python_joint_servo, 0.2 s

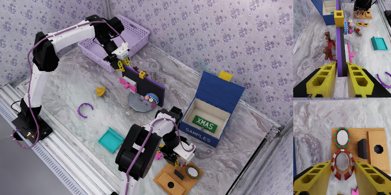R joints 13 107 68 -59 31 104, 306 -324 44, -1 -53 -85, -100 1 0, 46. L joints -11 125 120 -75 44 75, 430 115 176, 1 -71 -71, -100 -3 2, 18. Camera -68 -481 1057, 42 38 -82, 67 -74 -1
right.servo_j([0.224, 1.865, 1.184, -1.026, 0.539, 1.823])
right.gripper.move(0.046)
left.servo_j([-0.188, 2.187, 2.097, -1.310, 0.774, 1.301])
left.gripper.move(0.018)

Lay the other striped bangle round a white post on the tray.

right.servo_j([0.237, 1.870, 1.155, -0.987, 0.550, 1.834])
right.gripper.move(0.002)
